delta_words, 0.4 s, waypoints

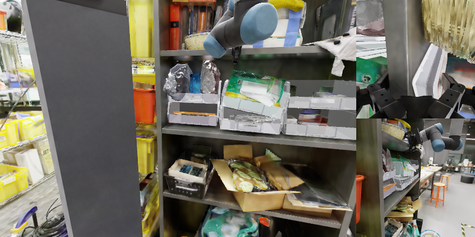R 258 -84 820, 25 40 88, 11 -92 38, 85. Camera -96, 0 26 96, 100 0 0

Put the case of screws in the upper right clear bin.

R right 3 down 3 near 15 tipnear 1 tipleft 1 open 1
